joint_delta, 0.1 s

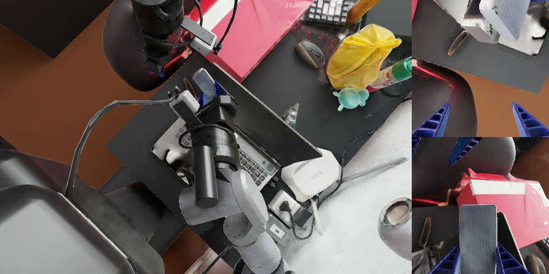R joints -39 -34 37 -136 -29 74 -102, 384 46 257, 54 64 -55, 82 -26 51, 36. L joints 67 154 75 -93 127 71 115, 364 161 246, -15 -19 -97, -90 -38 22, 70. Camera 255 -49 873, 6 3 -100, 68 -73 2

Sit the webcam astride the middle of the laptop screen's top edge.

R468506455512437552536464 L500500500500500500500501
